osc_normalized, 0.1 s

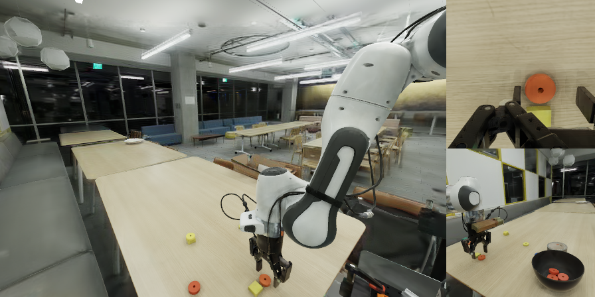R 393 155 28, -1 1 -100, -99 12 1, 60. Camera 168 558 547, 70 -68 -24, -70 -72 -1

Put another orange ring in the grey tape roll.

[-0.001, 0.001, 0.002, 0.000, 0.000, 0.000, -0.42]
